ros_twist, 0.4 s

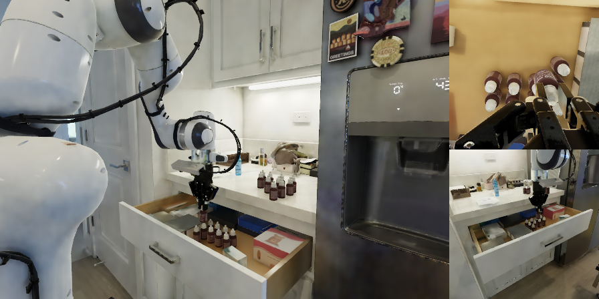R 580 13 -36, -1 2 -100, 33 94 2, 19. Camera -183 -369 278, 93 36 -12, 36 -93 0

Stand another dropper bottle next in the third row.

twist: {linear: {x: 0.007, y: -0.001, z: -0.106}, angular: {x: -0.01, y: 0.00, z: -0.03}}
gripper: {position: 0.000}
